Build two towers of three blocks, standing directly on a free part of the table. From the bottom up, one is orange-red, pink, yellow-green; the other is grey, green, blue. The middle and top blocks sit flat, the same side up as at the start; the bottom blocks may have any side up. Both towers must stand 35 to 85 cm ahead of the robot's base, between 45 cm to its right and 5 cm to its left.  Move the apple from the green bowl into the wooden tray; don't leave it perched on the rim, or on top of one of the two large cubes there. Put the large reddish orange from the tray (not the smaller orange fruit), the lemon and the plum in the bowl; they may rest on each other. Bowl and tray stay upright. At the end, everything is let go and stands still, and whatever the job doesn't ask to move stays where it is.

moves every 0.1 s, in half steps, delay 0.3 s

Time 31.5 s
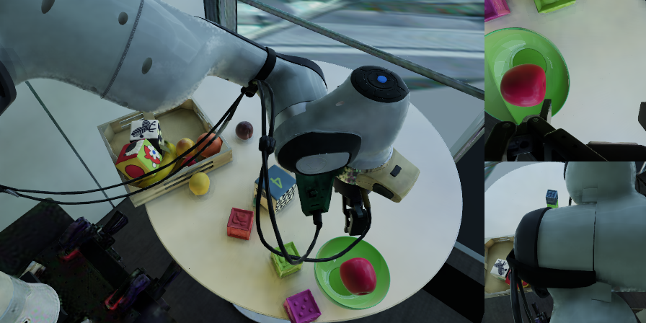C554 R554654323514599500496500600088e435545307

R521554457
R517542480
R508516502
R502502504
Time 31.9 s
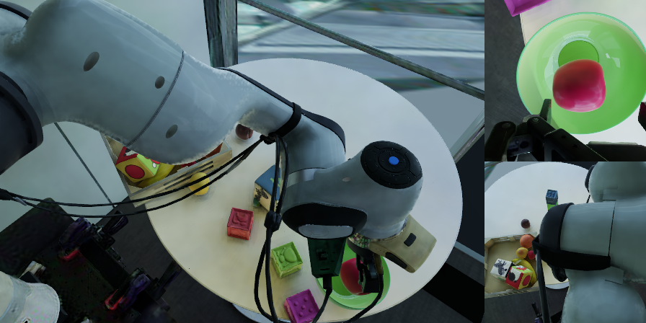C554 R560666302518598499501500600088e442549303

hold
hold
hold
hold
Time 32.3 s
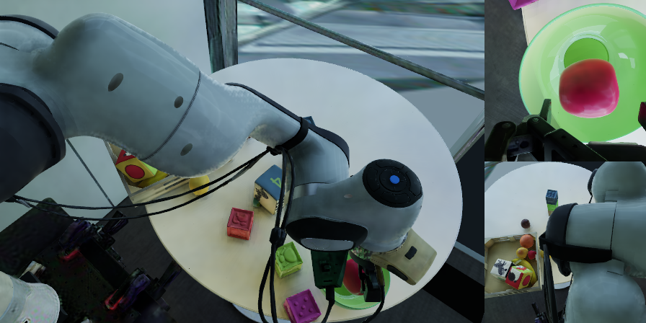C554 R562670301518598500501500600088e444552303

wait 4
R501516498498506499500
R501532498498512499500
R505542499498508499500
R509538501
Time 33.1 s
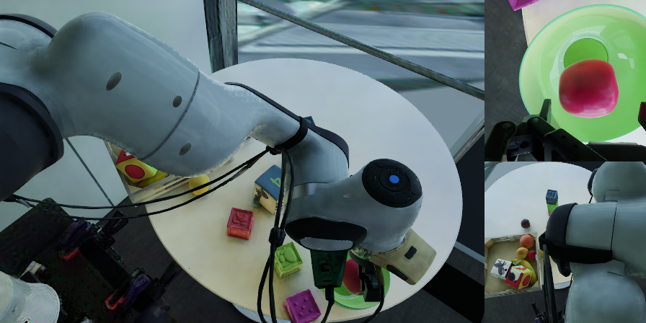C554 R562670301518598500502500600088e444552303

R512528500
R509528501
R509526501
R509522501
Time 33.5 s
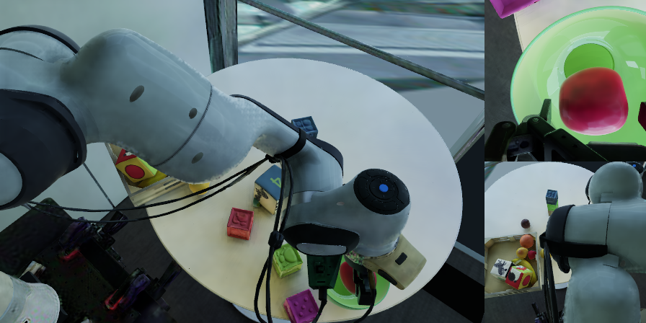C554 R562678301519598498506501600088e447556304

R507512500
R504508500
R503504502500500500460
R503504502500500500460
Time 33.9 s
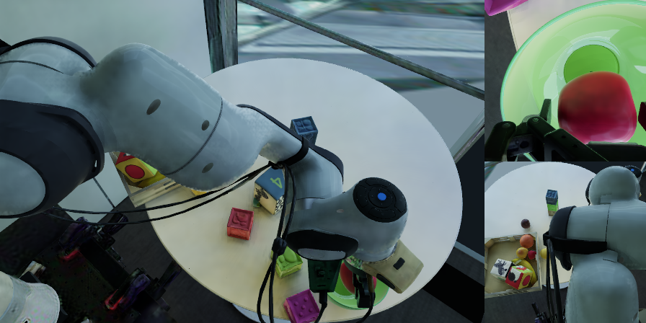C554 R563682301519598498506501600088e449559304

R503502499500500500460
R503502499500500500460
R500504500500500500460
R500504500500500500460
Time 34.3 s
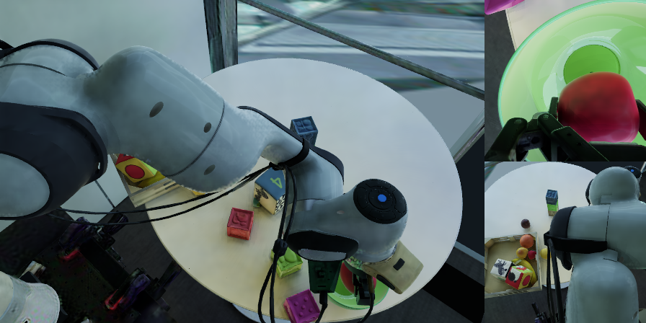C554 R564683301519598498506500600072e449560304

R500504500500500500460
hold
hold
hold
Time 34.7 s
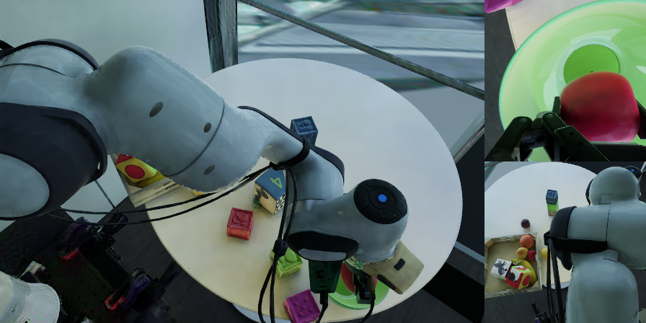C554 R564683301519598499506500600069e449559304

R500478500
R500452500
R494408506
R485384510
R456398539499498502490
R432424565
R415454585498496499490
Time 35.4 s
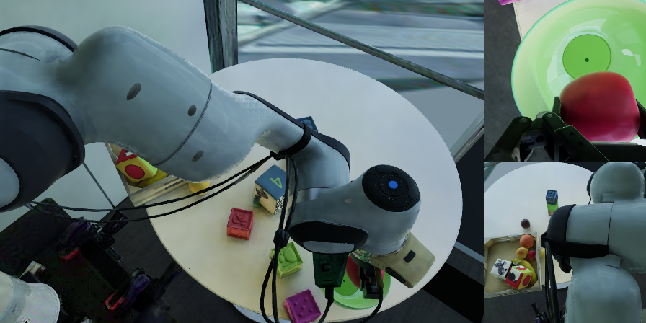C554 R564671302519598499506500600069e445554304

R414462587
R413474581498496499490
R412478583498494499490
R412484587498494499490
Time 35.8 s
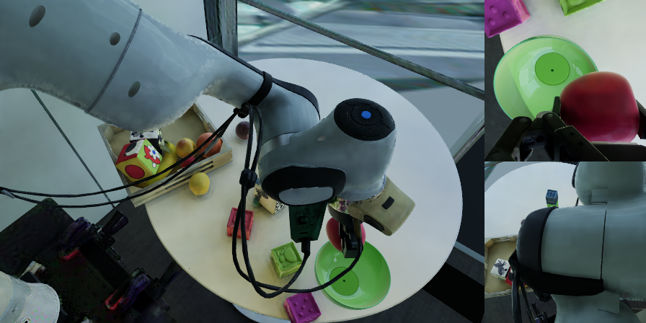C554 R550656317518598500503499600069e431541305

R413486586498494499490
R414490587498494499490
R414494587499494497490
R413498588499494497490
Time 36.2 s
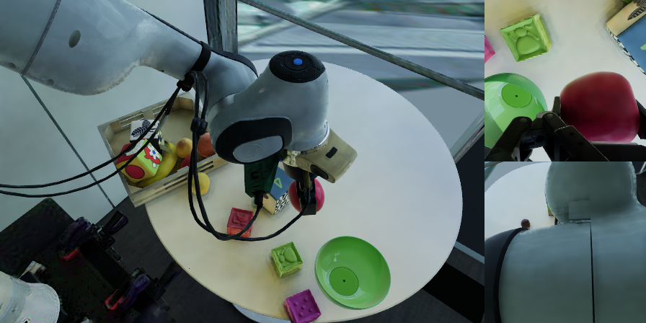C554 R532652337518598500498500600069e419533306

R413500588501494498490
R414500587500494500490
R414502587500494500490
R413506588498494499490
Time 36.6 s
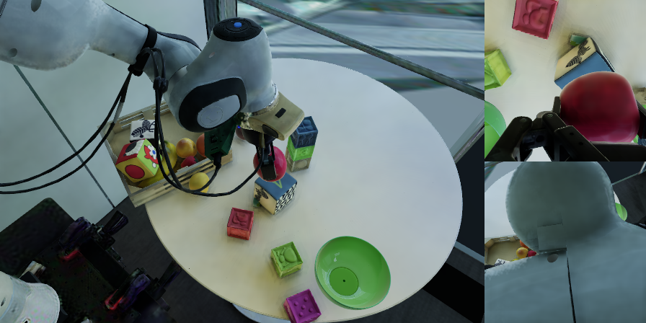C554 R513652356519598501493500600069e410530306

R415508589500494500490
R418510589500494500490
R418512589501494498490
R420518590499494497490
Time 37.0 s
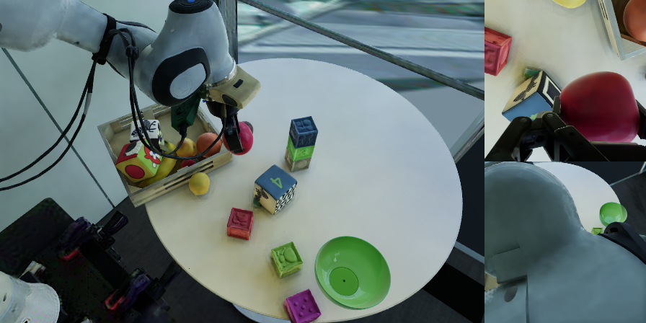C554 R495653376518598502487500599069e405529308

R419520591
R421524591498496499490
R422526589498494499490
R430532580
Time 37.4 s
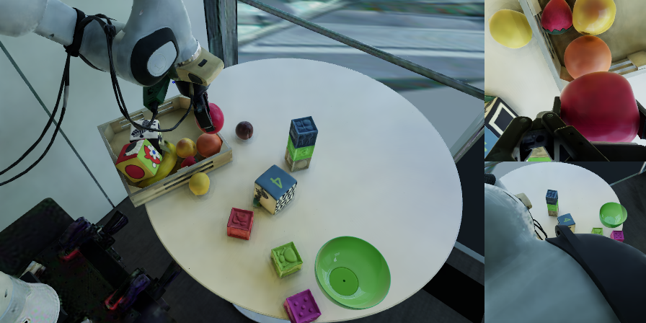C554 R476657395518598504482500598069e401530314

R436538574500498500490
R463538548
R482534527
R500514504
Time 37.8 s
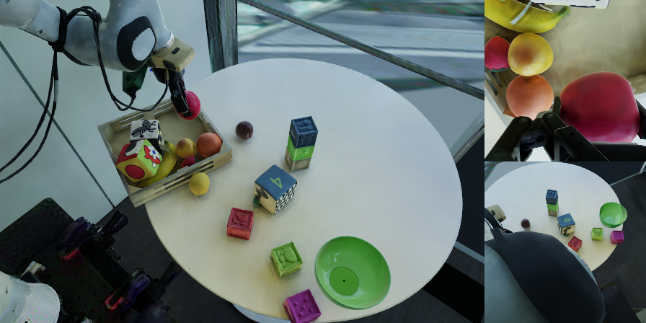C554 R459663414518598503479500598069e399535323

hold
R499492502
R500496500
hold
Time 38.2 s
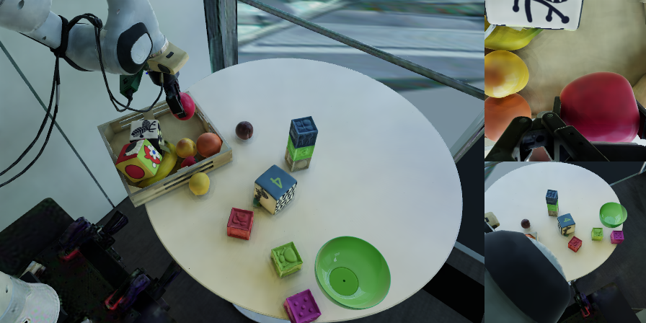C554 R455670418518598504479500598069e398539329

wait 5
R500518496
R501536491
R501548494
R502544501
R502532504
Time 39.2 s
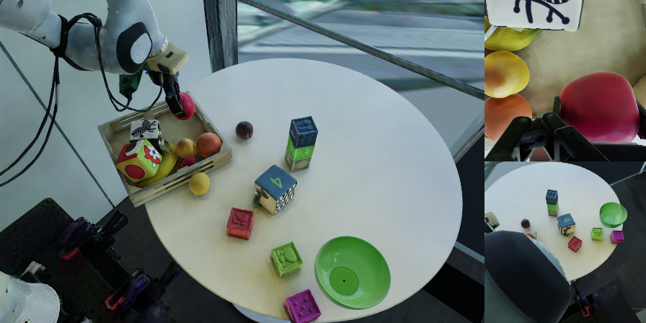C554 R455671418518598503479501598069e398539330

R502528504
R501520503
R501516503
R501506503
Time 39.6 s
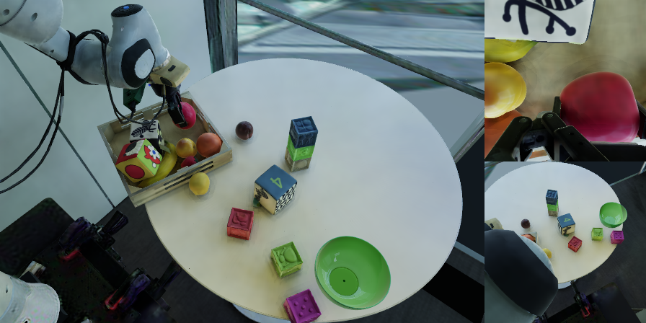C554 R455679417518598503479501598069e399542333

R501504503
R501502503500500500520
R501502503500498500520
R502502501500500500520
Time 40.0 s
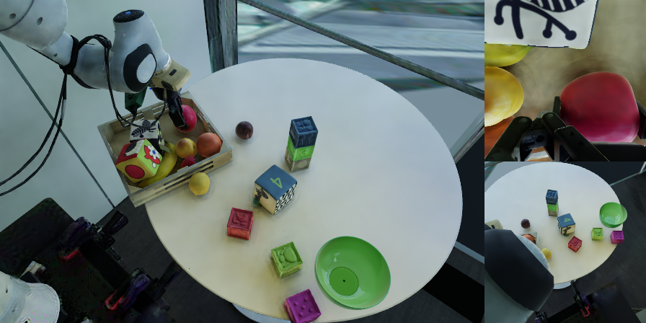C554 R455682417518598503479501598069e400544335

R500502500500500500512
hold
hold
hold
